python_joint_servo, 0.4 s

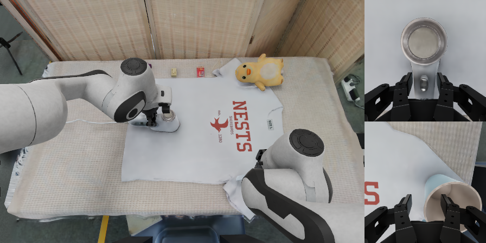R joints 4 -15 -11 -171 -7 153 43, 301 -273 85, -5 0 -100, -100 -4 5, 48. L joints 33 31 -48 -124 35 140 7, 538 112 73, -1 0 -100, -100 0 1, 40. Camera 185 -22 842, 40 2 -92, -1 -100 -3
right.servo_j([0.069, -0.259, -0.185, -2.990, -0.114, 2.677, 0.746])
right.gripper.move(0.048)
left.servo_j([0.585, 0.533, -0.835, -2.166, 0.615, 2.442, 0.119])
left.gripper.move(0.040)

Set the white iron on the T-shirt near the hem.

right.gripper.move(0.047)
left.servo_j([0.565, 0.546, -0.816, -2.156, 0.644, 2.473, 0.098])
left.gripper.move(0.000)
